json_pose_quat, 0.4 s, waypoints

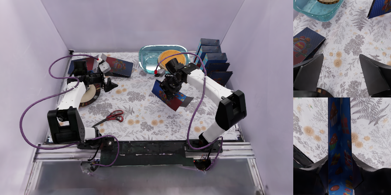R 255 -105 143, 13 33 -94, 83 -56 -8, 37. L 317 214 192, 46 -81 -35, -88 -47 -7, 80. Camera -220 27 942, 49 0 -87, 2 -100 1
{"right": {"position": [0.255, -0.105, 0.143], "rotation": [0.117, -0.872, -0.456, -0.136], "gripper": 0.037}, "left": {"position": [0.317, 0.214, 0.192], "rotation": [0.269, 0.694, -0.440, 0.502], "gripper": 0.080}}

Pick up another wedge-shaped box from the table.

{"right": {"position": [0.254, -0.097, 0.154], "rotation": [0.170, -0.801, -0.538, -0.199], "gripper": 0.000}, "left": {"position": [0.297, 0.154, 0.196], "rotation": [0.340, 0.626, -0.478, 0.514], "gripper": 0.072}}
